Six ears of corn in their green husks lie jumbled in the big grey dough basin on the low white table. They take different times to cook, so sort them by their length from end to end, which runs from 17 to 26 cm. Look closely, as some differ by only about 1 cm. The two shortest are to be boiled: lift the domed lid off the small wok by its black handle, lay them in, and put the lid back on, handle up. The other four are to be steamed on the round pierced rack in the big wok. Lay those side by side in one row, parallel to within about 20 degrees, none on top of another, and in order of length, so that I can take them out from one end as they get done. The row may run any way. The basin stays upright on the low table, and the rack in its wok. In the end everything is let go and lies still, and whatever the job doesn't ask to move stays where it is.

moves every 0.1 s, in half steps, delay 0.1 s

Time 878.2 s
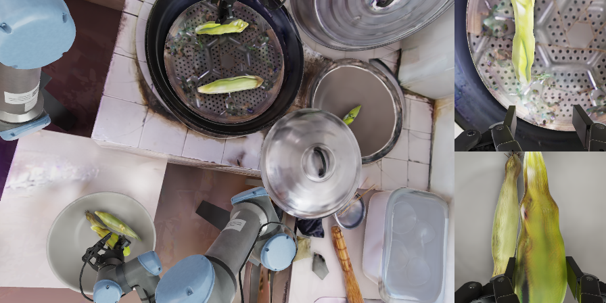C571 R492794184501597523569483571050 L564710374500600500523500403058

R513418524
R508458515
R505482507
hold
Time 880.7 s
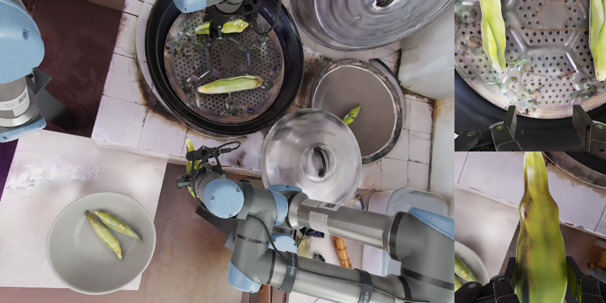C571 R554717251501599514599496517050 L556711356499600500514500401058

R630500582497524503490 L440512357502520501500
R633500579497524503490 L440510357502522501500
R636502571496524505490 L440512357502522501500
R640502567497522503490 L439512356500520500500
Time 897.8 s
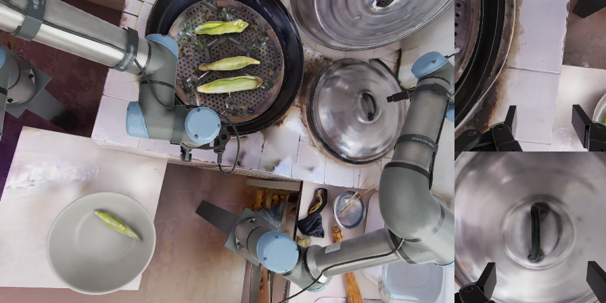C571 R736703320500600500595500531087 L541725271504600499491499400057

L414508372501518496500
L417516372501518496500
L417530372501518496527
L419540376501518496527
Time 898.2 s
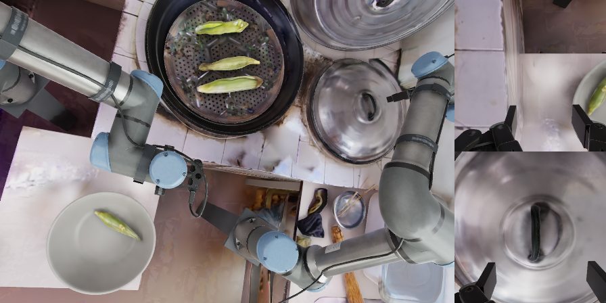C571 R736703320500600500595500531087 L523728245507600499479500402057

L419556382501518496527
L422566384501518496515
L427582391501518496500
L431590396501520496500
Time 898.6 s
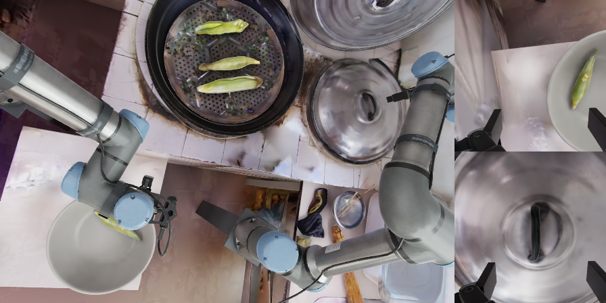C571 R736703320500600500595500531087 L509739224509600498467501405084

L436602406501518496500
L439608409501518496500
L445620417503516497500
L448624422503518497500
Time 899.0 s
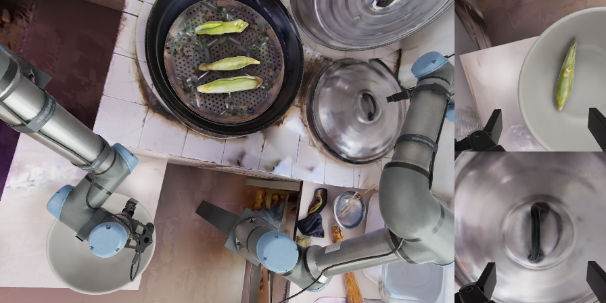C571 R736703320500600500595500531087 L499757209511599498458503409084

L454626427503516497500
L456624431501516496500
L463604442501512496500
L469586453501512496500
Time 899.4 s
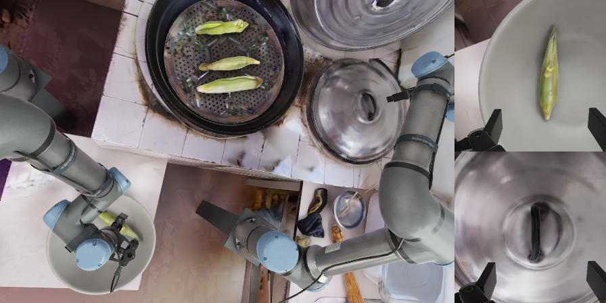C571 R736703320500600500595500531087 L490782195513599498448505415084

L485544471501506498500
L495518488
L503498497
L501496498
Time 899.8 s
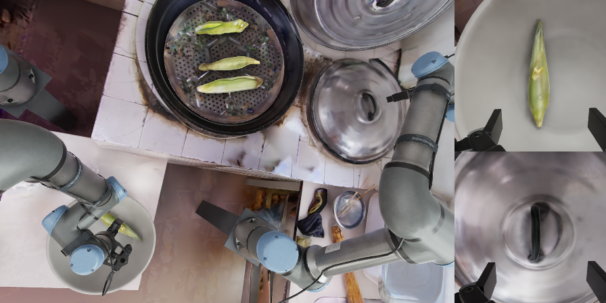C571 R736703320500600500595500531087 L487788192513599499446506416084

L503496497
L501496498
hold
L502528501497500500483
L500560503497502503483
L499606507495502506484
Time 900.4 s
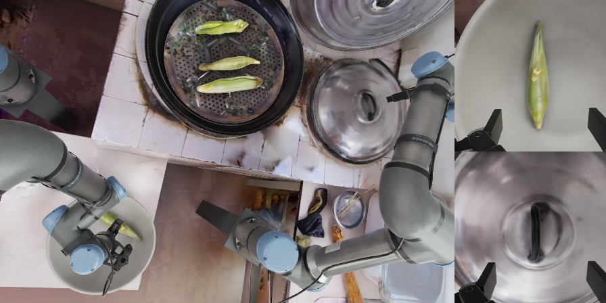C571 R736703320500600500595500531087 L488792192513599497446505416070

L499626507496502507500
L500632506496502507500
L503622503498502506500
L503598500
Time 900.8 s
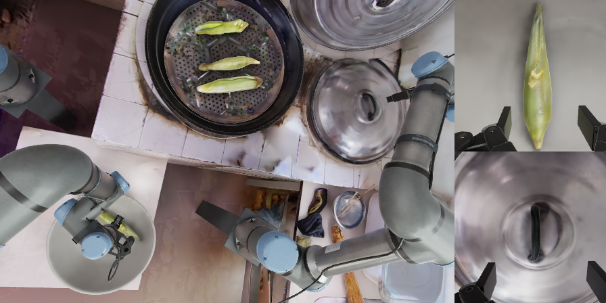C571 R736703320500600500595500531087 L488811192509599495445501417068

L504580498
L504558498
L504550498
L504544498
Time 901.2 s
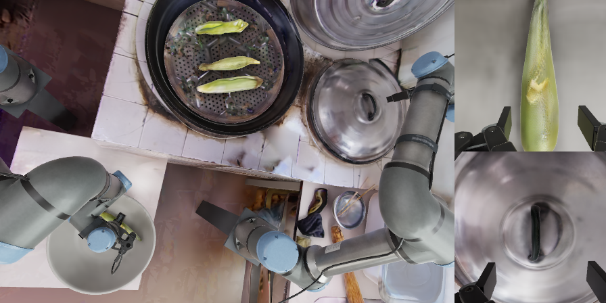C571 R736703320500600500595500531087 L489825192509599494445500417068

L503544497
L501534498
L500526500
L500516500
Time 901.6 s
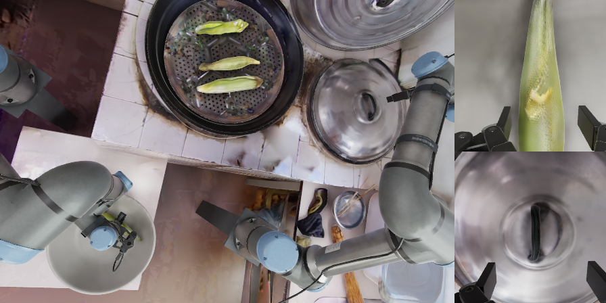C571 R736703320500600500595500531087 L489832192509599494445500417068

L500512500
L500506500
L499504502
hold
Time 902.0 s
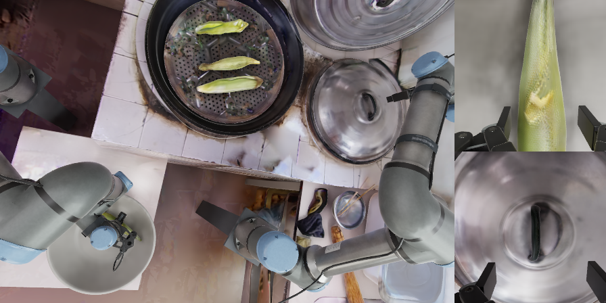C571 R736703320500600500595500531087 L489834192508599494444500417068

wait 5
L500500500500500500460
L500500500500500500460
L500498500500500500460
L500498500500500500460
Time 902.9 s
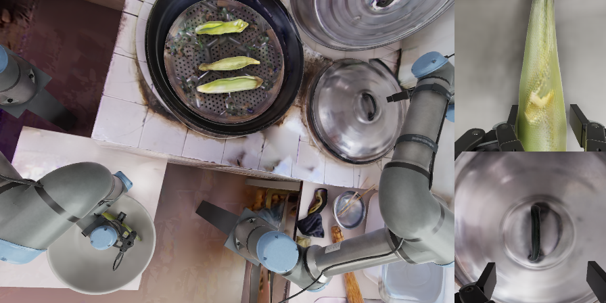C571 R736703320500600500595500531087 L489834192508599494444500417043

L500496500500500500460
L500496500500500500460
L500474500500500500460
L503452500
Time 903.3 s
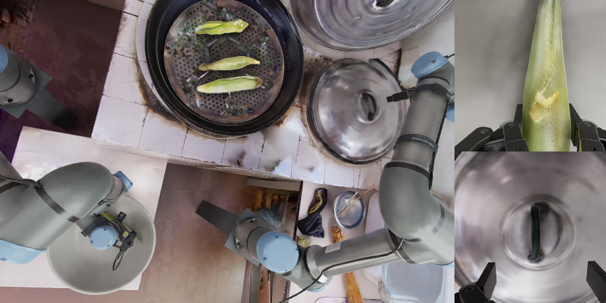C571 R736703320500600500595500531087 L489833192508600494444500417043

L504426498
L503418497
L503392497
L501372498
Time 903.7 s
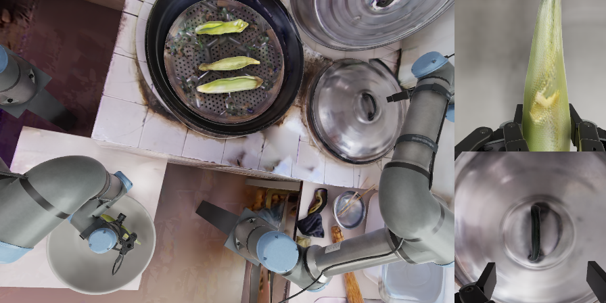C571 R736703320500600500595500531087 L489821192508600494444500417043

L506360505
L511362515
L516384521
L515404523
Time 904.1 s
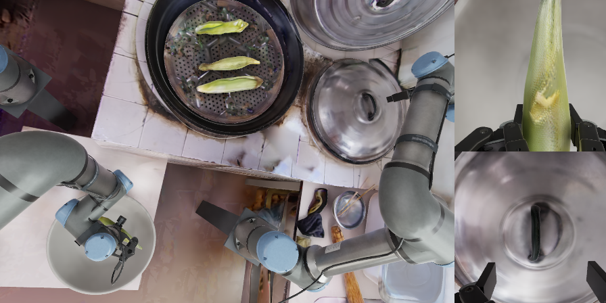C571 R736703320500600500595500531087 L490797194508599494444500417043

L508450515
L503476505
hold
hold
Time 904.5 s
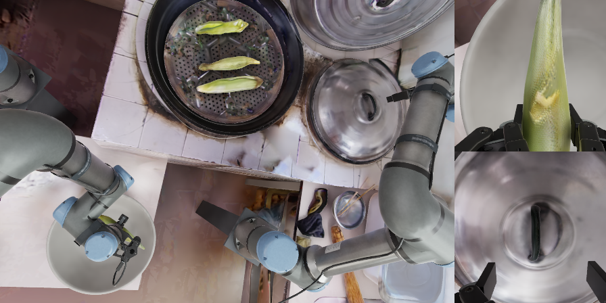C571 R736703320500600500595500531087 L492788196508599494444500417043

L508470515500498500490
L517442530500494500490
L528402553499488502490
L535384564499486502490
L540368573500484503490
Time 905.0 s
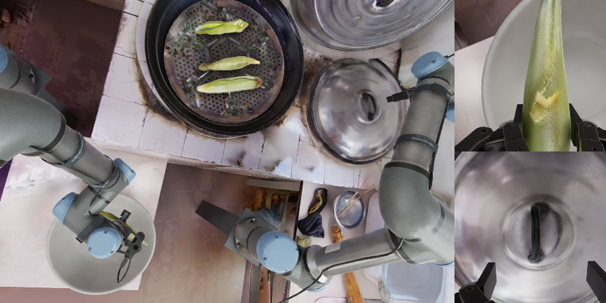C571 R736703320500600500595500531087 L495777202508600495448500414043

L542368575500484503490
L545372583500482503490
L549378591499482502490
L552390599499482502490
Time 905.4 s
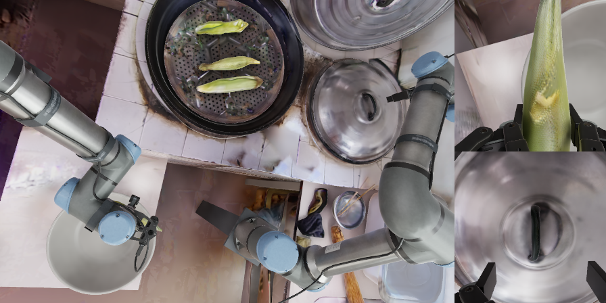C571 R736703320500600500595500531087 L503754217507600496458499409043

L555398605500482503490
L560410614500482503490
L565416618500482503490
L568432626499482502490
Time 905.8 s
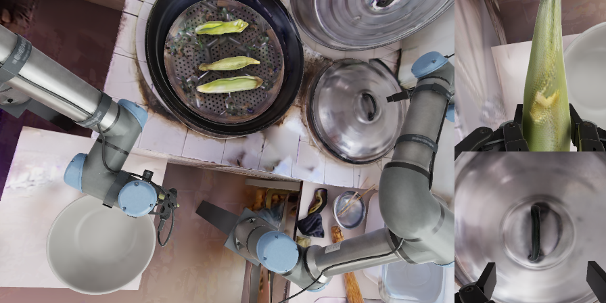C571 R736703320500600500595500531087 L513736237505600496469498405043

L570442628500480503490
L572458635500482503490
L572466635500482503490
L574482639499484502490
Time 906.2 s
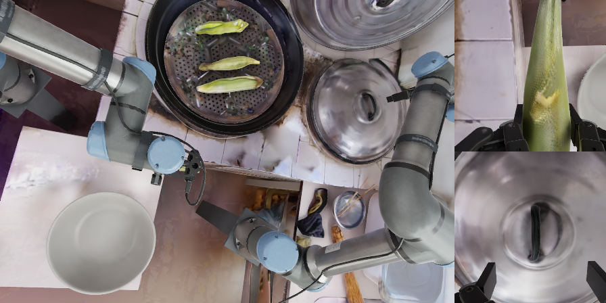C571 R736703320500600500595500531087 L526726260503600497480498402043

L575488637500482500490
L574496639502484501490
L574498639500484503490
L575500640500484503490
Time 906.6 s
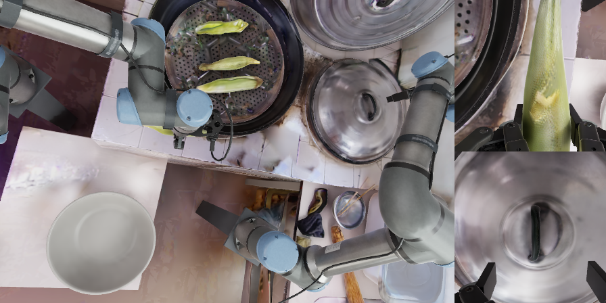C571 R736703320500600500595500531087 L539724286503600498491498400043

L575500640500482503490
L574500639502482501490
L572498640502484501490
L574498639502484501490
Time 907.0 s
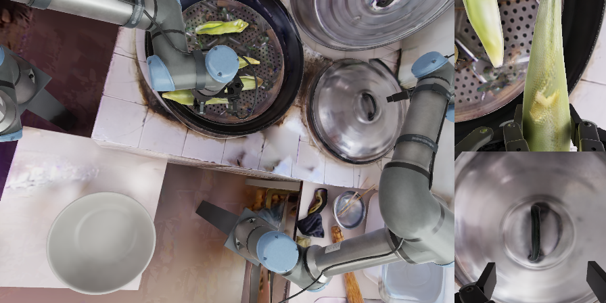C571 R736703320500600500595500531087 L553725311502600498502498400043

L574498639500484503490
L574500639500484503490
L572500640500484503490
L572506640502484501490
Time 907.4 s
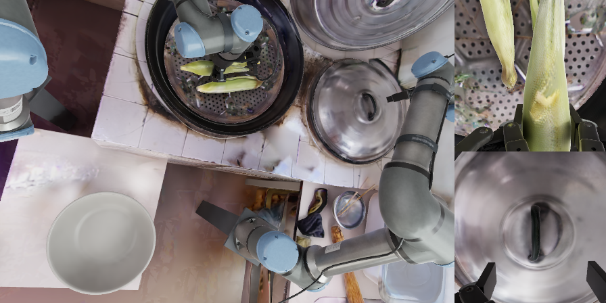C571 R736703320500600500595500531087 L566724336500600498512498401043

L572510640502484501490
L567544628502484501490
L560574614502486501490
L539600575502490501490
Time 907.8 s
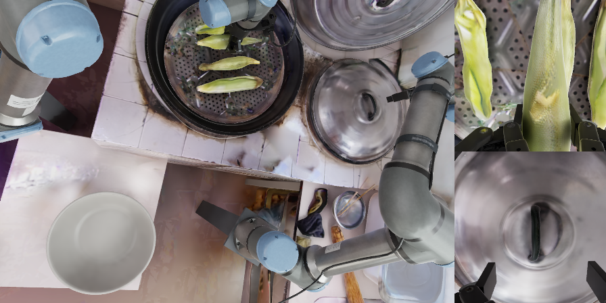C571 R736703320500600500595500531087 L579729361500600499522499402043

L523602543
L507584514
L502564507
L499544502
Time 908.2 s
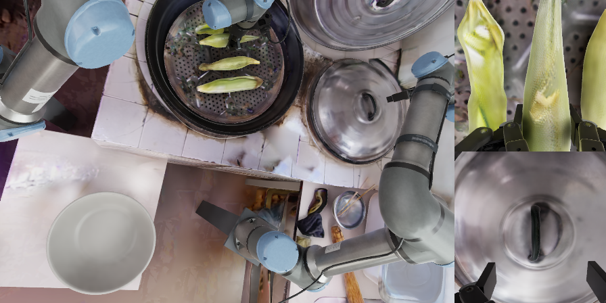C571 R736703320500600500595500531087 L583747369499600500525500403043

L500542500
L500534500
L500526500
L500516500499500502514
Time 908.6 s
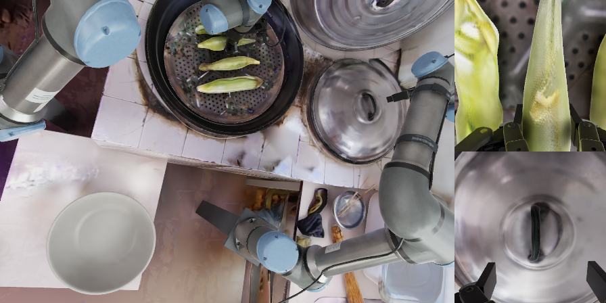C571 R736703320500600500595500531087 L583753369499600500525500403043

L498510499499500502514
L500504500500500500514
L499500502500500500510
hold
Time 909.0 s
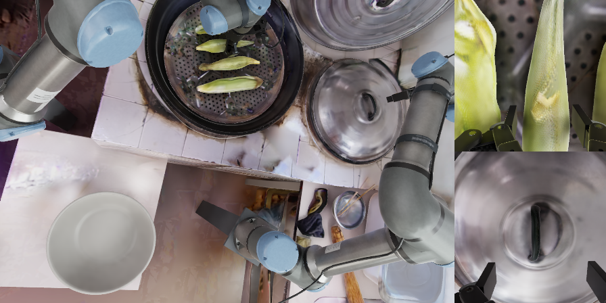C571 R736703320500600500595500531087 L583754369499600499525500403057

hold
hold
hold
L502470501
L502442501
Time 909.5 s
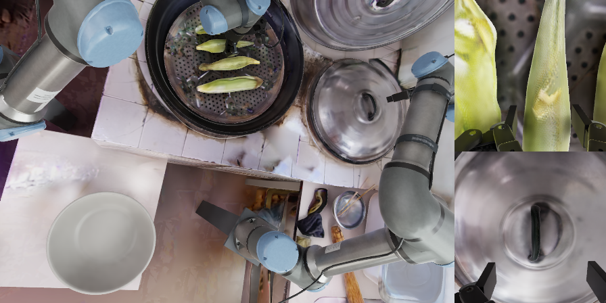C571 R736703320500600500595500531088 L583754369499600499525499403056

L499398502
L494378500
L476364506501500498532
L463366510501500498532
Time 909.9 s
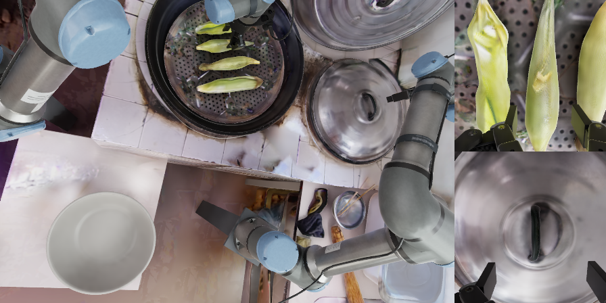C571 R736703320500600500595500531088 L582733369499600499525499403056

L435378518501502498532
L419392521500502500520
L417422521500502500508
L426444519
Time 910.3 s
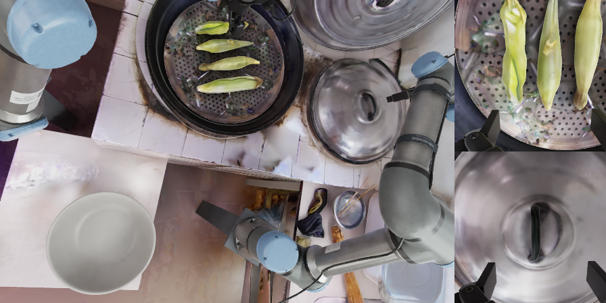C571 R736703320500600500595500531088 L571715372500600500524500403088

L457474511
L480490504
hold
hold
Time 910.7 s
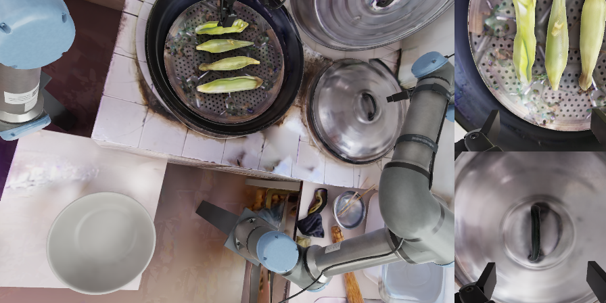C571 R736703320500600500595500531088 L564709374500600500524500403088

hold
hold
hold
hold
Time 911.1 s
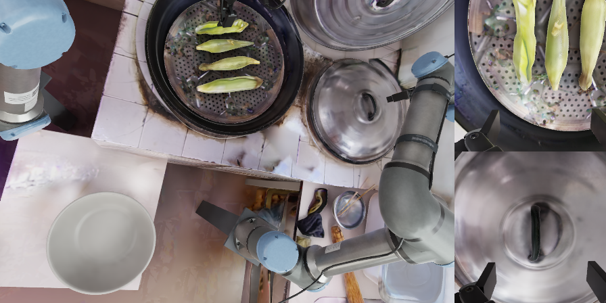C571 R736703320500600500595500531088 L564709374500600500524500403088

hold
hold
hold
hold
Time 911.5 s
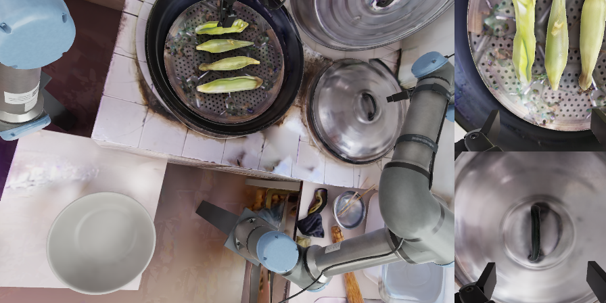C571 R736703320500600500595500531088 L564709374500600500524500403088

hold
hold
hold
hold
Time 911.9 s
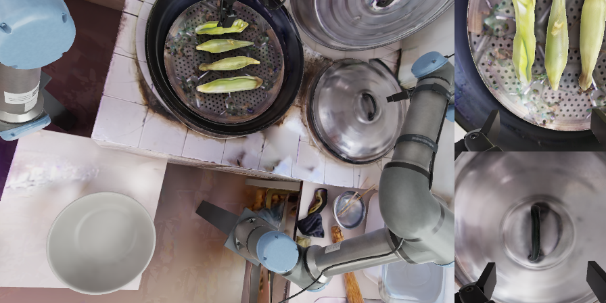C571 R736703320500600500595500531088 L564709374499600500524500403088

done
